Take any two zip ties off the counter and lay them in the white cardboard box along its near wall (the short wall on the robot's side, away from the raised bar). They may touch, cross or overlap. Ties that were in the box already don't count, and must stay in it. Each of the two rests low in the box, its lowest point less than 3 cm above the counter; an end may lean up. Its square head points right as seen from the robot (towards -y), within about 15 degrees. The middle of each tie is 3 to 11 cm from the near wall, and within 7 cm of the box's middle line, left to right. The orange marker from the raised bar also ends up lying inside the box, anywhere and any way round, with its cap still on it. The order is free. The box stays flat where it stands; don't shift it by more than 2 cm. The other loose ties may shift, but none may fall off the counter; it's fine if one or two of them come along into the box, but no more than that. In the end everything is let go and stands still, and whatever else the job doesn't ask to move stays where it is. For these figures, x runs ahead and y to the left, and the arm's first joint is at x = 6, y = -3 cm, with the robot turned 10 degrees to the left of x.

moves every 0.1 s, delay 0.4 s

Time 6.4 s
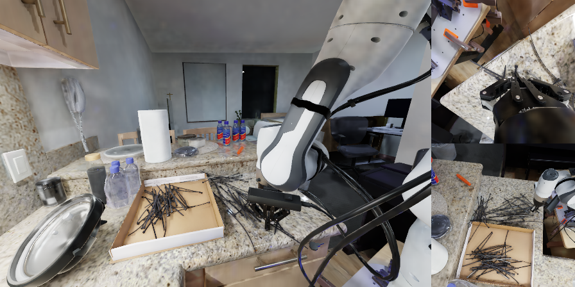C514 R546603353500600501407499536004e586447296

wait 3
R501493499
R501486499
R501474499
R500463499
R500454500
R499448501
R499451501
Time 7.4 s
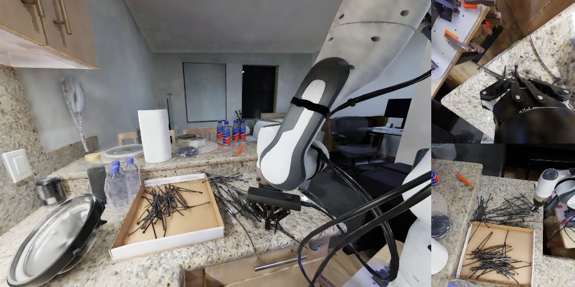C514 R546602353500600501407500537004e587447293

R499455500
R499469499
R499480498
R499489498
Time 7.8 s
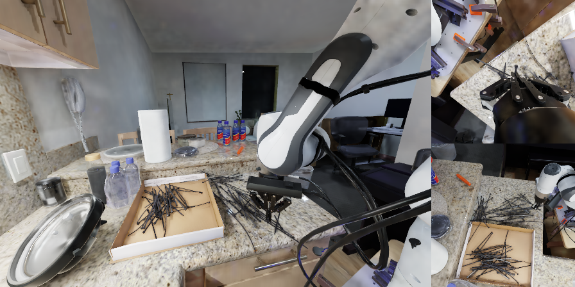C514 R546591354501600501407500537004e592447282

R499493497
R499495497
R499495497
R499495498
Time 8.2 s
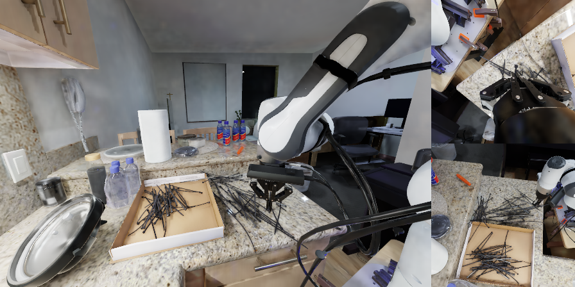C514 R546584354501600503407500537004e596448273

R499496499
R499497500
R499498500
hold
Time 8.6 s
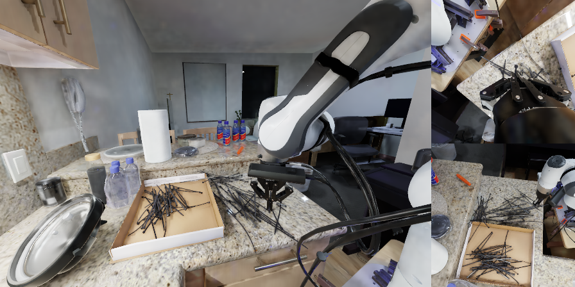C514 R546584353500600501407500536004e597448272

hold
hold
hold
R488498502500488500495
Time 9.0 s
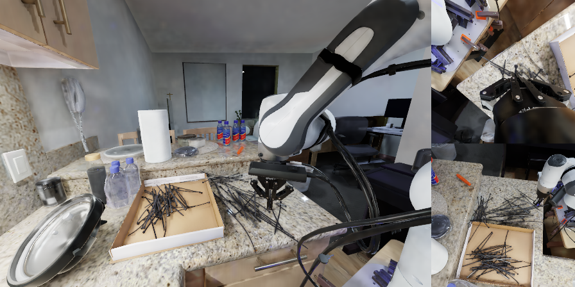C514 R546583353500600501406499535004e598448272

R477495502500476500495
R465494503499464500495
R459495503499458499495
R457498505499455498495
R456500506499453497495
R456503507499452497495
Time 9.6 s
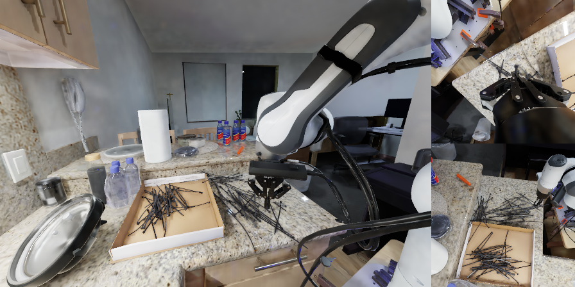C514 R541581353498600502402498518004e598448273

R455505508499452497495
R455506508500452498495
R454507508500452498495
R453508509500452498495
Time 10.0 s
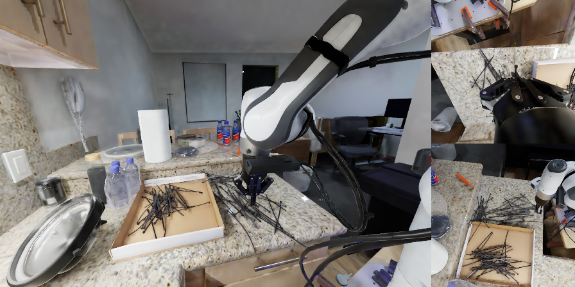C514 R528578353497600501404498471004e596447280

R452508509500452498495
R452508509500451498495
R452508509501451498495
R452509509501451498495
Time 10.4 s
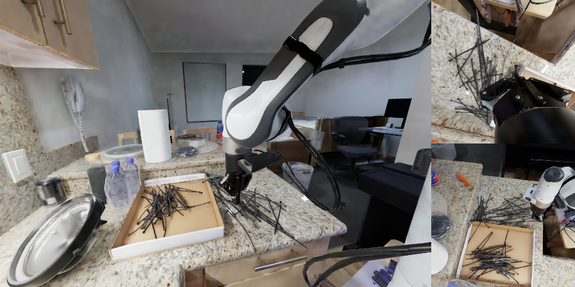C514 R515578354498600500429498430004e590447289

R452509508501451498495
R452516508501453498495
R452523507501455498495
R460539506501469498495
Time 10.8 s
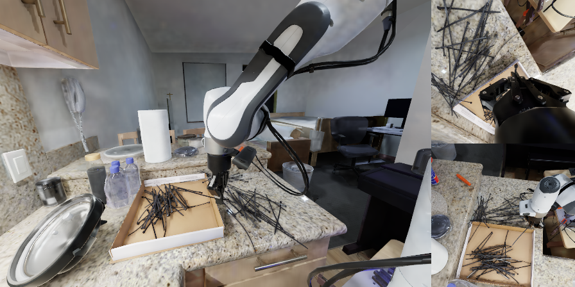C514 R502578355498600499471499404004e584448297

R466552505500482499495
R475556504500491500495
R482555504501495501495
R487544504501497501495
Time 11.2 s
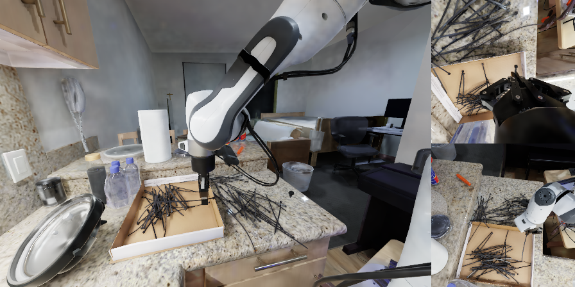C514 R490583356500600499515499401004e575451307

R489533504
R489521503503500502495
R489514502503500502495
R490509501503501502516
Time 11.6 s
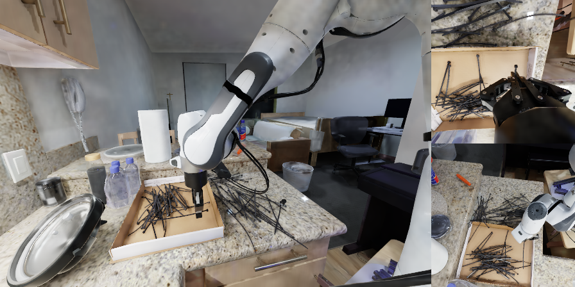C514 R487596357502600497521497402004e569455315

R490506501503501502516
R491505501503501502516
R492505501503501502507
R492506501503501502500
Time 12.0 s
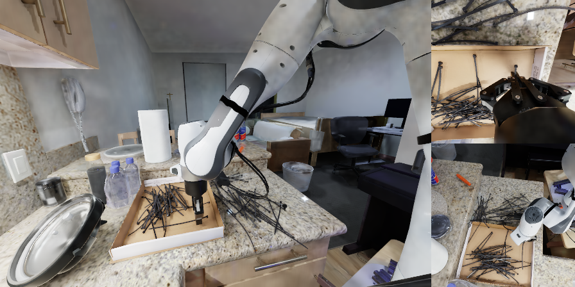C514 R486600357502600497522497403009e566458319

R494506500
R496505500
R498503500
hold
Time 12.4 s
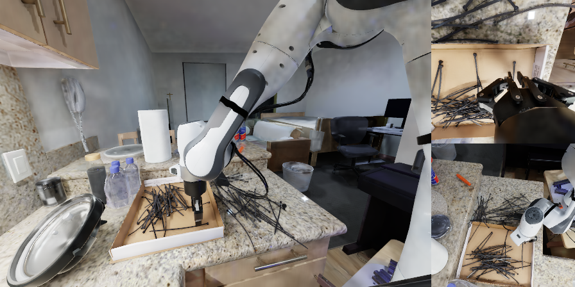C514 R485600357501600498522498402020e565458319

hold
hold
hold
hold
